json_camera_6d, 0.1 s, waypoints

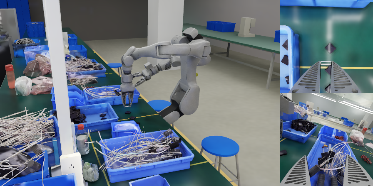R -66 -95 2156, -88 46 -14, -41 -58 70, 118. L -92 86 1896, -1 94 34, 93 -11 34, 33. Camera 821, 0 -94 -34
{"right": {"position": [-0.066, -0.095, 2.156], "rotation": [-0.247, -0.671, -0.699, -0.414, -0.579, 0.702], "gripper": 0.118}, "left": {"position": [-0.092, 0.086, 1.896], "rotation": [-0.356, -0.323, 0.877, 0.934, -0.110, 0.339], "gripper": 0.033}}

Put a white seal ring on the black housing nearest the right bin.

{"right": {"position": [-0.066, -0.095, 2.156], "rotation": [-0.247, -0.671, -0.699, -0.414, -0.579, 0.702], "gripper": 0.118}, "left": {"position": [-0.089, 0.099, 1.940], "rotation": [-0.371, -0.321, 0.872, 0.929, -0.126, 0.348], "gripper": 0.029}}
